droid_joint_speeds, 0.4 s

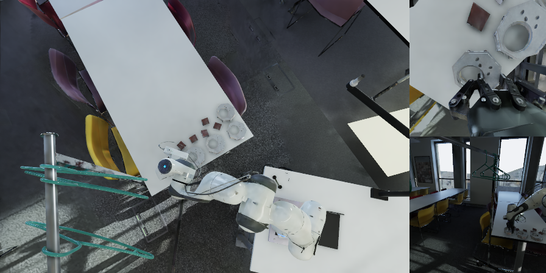R joints -13 44 1 -93 -9 136 -90, 667 -168 44, -3 -12 -99, -99 11 2, 44. Camera 469 -36 1442, 6 -25 -97, -98 -22 0

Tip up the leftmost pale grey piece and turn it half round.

[-0.12, 0.05, 0.10, 0.01, 0.10, 0.03, -0.13, 0.94]
